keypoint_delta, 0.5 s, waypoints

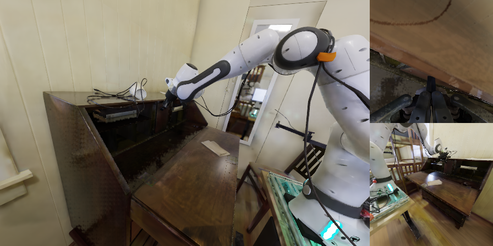R -126 193 789, -44 81 40, 5 -42 91, 0. Camera 385, 5 32 94, 99 -17 0

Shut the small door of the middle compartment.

R498504503500497504499501496
